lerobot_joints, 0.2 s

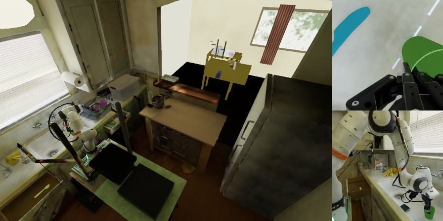R joints -17 39 2 -120 -21 171 63, 602 -142 72, 19 -8 -98, 84 52 12, 5. Camera -1320 489 1755, 39 -66 -64, -86 -51 0
{"j1.pos": -17.0, "j2.pos": 38.5, "j3.pos": 1.8, "j4.pos": -119.6, "j5.pos": -20.7, "j6.pos": 171.1, "j7.pos": 62.9, "grip.pos": 5}

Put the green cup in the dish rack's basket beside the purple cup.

{"j1.pos": -18.5, "j2.pos": 34.6, "j3.pos": 3.4, "j4.pos": -121.1, "j5.pos": -20.0, "j6.pos": 168.6, "j7.pos": 61.8, "grip.pos": 0}
